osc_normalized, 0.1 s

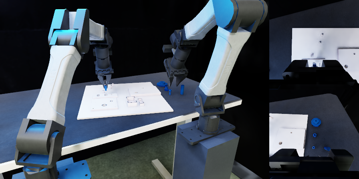R 284 -319 69, 56 -13 -82, -24 -97 -1, 33. L 432 -28 61, 37 -13 -92, -29 -96 2, 10. Camera -364 195 344, 85 -40 -35, -43 -90 -1

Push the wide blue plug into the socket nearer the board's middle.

[0.000, 0.000, 0.000, 0.000, 0.000, 0.000, 0.13, 0.003, -0.001, -0.002, 0.000, 0.000, 0.000, 1.00]
